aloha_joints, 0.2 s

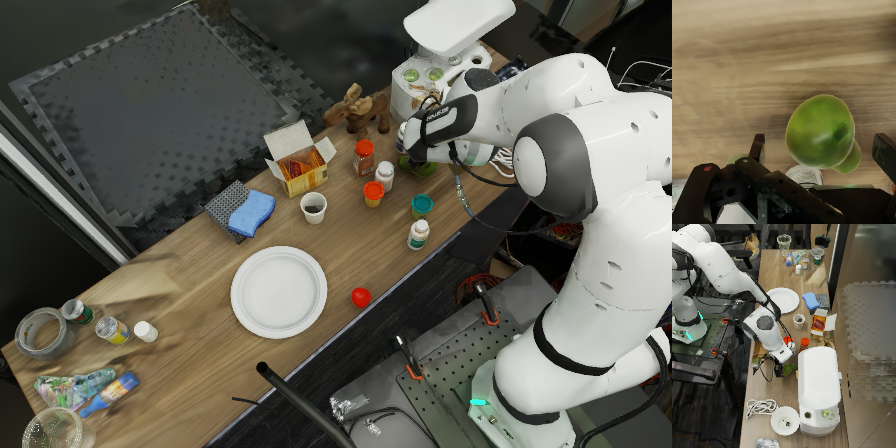R joints -13 20 -4 -132 17 163 -39, 542 -168 49, 19 2 -98, -10 100 0, 83. Camera 55 379 1046, 40 -23 -89, -50 -87 -1
[-0.234, 0.352, -0.064, -2.312, 0.292, 2.837, -0.677, 1.00]

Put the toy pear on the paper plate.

[-0.244, 0.371, -0.047, -2.310, 0.308, 2.856, -0.693, 1.00]
